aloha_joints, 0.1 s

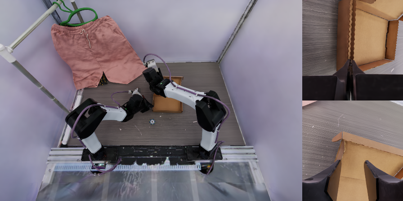R joints 43 109 84 -13 39 5, 434 -41 170, 88 -4 -48, 13 -94 31, 36. L joints -42 101 39 29 -2 -59, 306 -2 47, 65 -53 -55, 2 -71 70, 0. Camera -116 -7 855, 49 1 -87, -1 -100 -1
[-0.732, 1.771, 0.678, 0.510, -0.039, -1.022, 0.00, 0.749, 1.910, 1.460, -0.218, 0.676, 0.090, 0.39]

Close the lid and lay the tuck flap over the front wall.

[-0.732, 1.771, 0.678, 0.510, -0.039, -1.022, 0.00, 0.724, 1.878, 1.403, -0.230, 0.636, -0.179, 0.40]
